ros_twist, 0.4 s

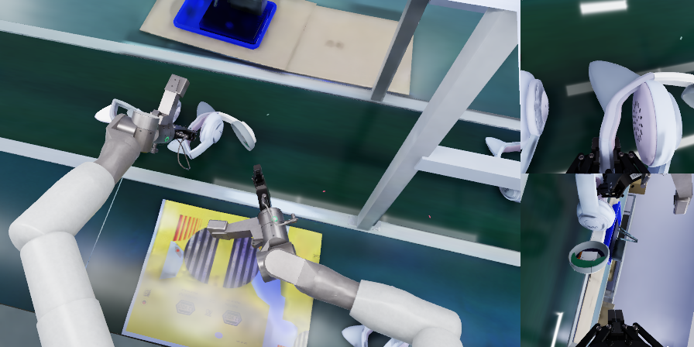R 530 132 165, 89 38 -25, 17 23 96, 0. L 647 359 59, 53 -19 -83, -19 -98 10, 14. Camera 105 25 1091, 41 10 -91, 23 -97 0

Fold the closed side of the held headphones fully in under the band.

right_twist: {linear: {x: 0.000, y: 0.000, z: 0.000}, angular: {x: 0.00, y: 0.00, z: 0.00}}
right_gripper: {position: 0.000}
left_twist: {linear: {x: -0.001, y: -0.001, z: -0.044}, angular: {x: 0.00, y: 0.00, z: 0.00}}
left_gripper: {position: 0.000}
